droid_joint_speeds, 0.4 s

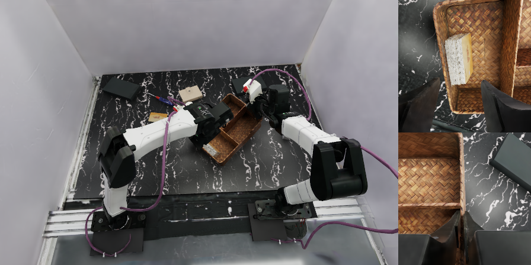R joints 6 81 45 4 -22 -32, 394 -223 145, 75 44 -50, 62 -73 29, 5. L joints -59 111 98 -65 -28 -94, 259 -29 138, 48 8 -87, 56 -79 23, 52. Camera -153 11 868, 51 -2 -86, -6 -100 -1

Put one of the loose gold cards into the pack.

[0.00, 0.00, 0.00, 0.00, 0.00, 0.00, 1.00, 0.10, -0.43, -0.73, 0.65, -0.19, 0.59, 0.26]
